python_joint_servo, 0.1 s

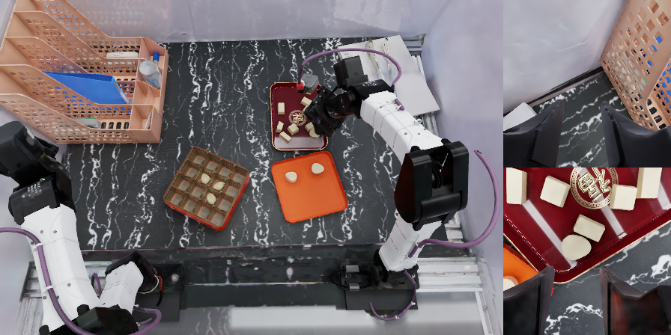R joints 13 112 85 -42 -19 -40, 414 -179 74, 27 39 -88, 83 -55 1, 46. L joints 28 60 54 -22 -28 -22, 259 518 245, 47 78 -42, 88 -46 13, 40. Camera -10 23 894, 34 0 -94, -1 -100 -1
right.servo_j([0.219, 1.963, 1.492, -0.725, -0.337, -0.698])
right.gripper.move(0.046)
left.servo_j([0.489, 1.053, 0.949, -0.385, -0.487, -0.387])
left.gripper.move(0.040)

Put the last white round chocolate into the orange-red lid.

right.servo_j([0.214, 1.970, 1.502, -0.736, -0.370, -0.709])
